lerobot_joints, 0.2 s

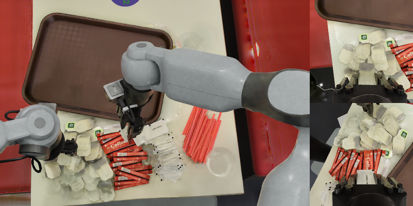R joints 35 76 -89 86 46 -26 -62, 355 63 86, -32 14 -94, 82 54 -20, 41. L joints 138 26 -83 -128 -159 22 -67, 285 222 98, 1 1 -100, 5 -100 -1, 38. Camera 115 -34 1260, 27 2 -96, 8 -100 0
{"right_j1.pos": 35.3, "right_j2.pos": 76.0, "right_j3.pos": -89.3, "right_j4.pos": 86.1, "right_j5.pos": 45.6, "right_j6.pos": -25.9, "right_j7.pos": -61.7, "right_grip.pos": 46, "left_j1.pos": 137.5, "left_j2.pos": 26.4, "left_j3.pos": -83.0, "left_j4.pos": -127.7, "left_j5.pos": -158.7, "left_j6.pos": 21.7, "left_j7.pos": -67.2, "left_grip.pos": 43}

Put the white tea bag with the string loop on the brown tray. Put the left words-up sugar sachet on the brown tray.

{"right_j1.pos": 34.2, "right_j2.pos": 75.7, "right_j3.pos": -88.4, "right_j4.pos": 84.3, "right_j5.pos": 46.4, "right_j6.pos": -26.7, "right_j7.pos": -59.3, "right_grip.pos": 39, "left_j1.pos": 137.5, "left_j2.pos": 27.2, "left_j3.pos": -83.6, "left_j4.pos": -122.2, "left_j5.pos": -159.5, "left_j6.pos": 23.8, "left_j7.pos": -65.7, "left_grip.pos": 34}
